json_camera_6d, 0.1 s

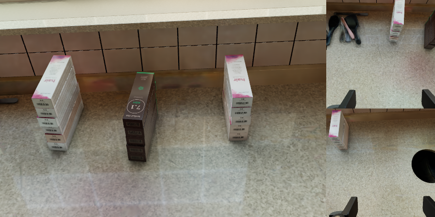R 389 -38 489, 7 32 95, 100 -2 -7, 87. L -354 -1 524, 7 31 95, 100 -7 -5, 87. Camera 756, -5 -73 -69
{"right": {"position": [0.389, -0.038, 0.489], "rotation": [0.000, -0.949, 0.316, 0.997, -0.023, -0.071], "gripper": 0.087}, "left": {"position": [-0.354, -0.001, 0.524], "rotation": [-0.052, -0.947, 0.318, 0.996, -0.073, -0.054], "gripper": 0.087}}

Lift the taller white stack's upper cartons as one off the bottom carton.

{"right": {"position": [0.388, -0.037, 0.491], "rotation": [0.000, -0.949, 0.316, 0.997, -0.023, -0.071], "gripper": 0.074}, "left": {"position": [-0.354, -0.002, 0.527], "rotation": [-0.052, -0.947, 0.318, 0.996, -0.073, -0.054], "gripper": 0.074}}
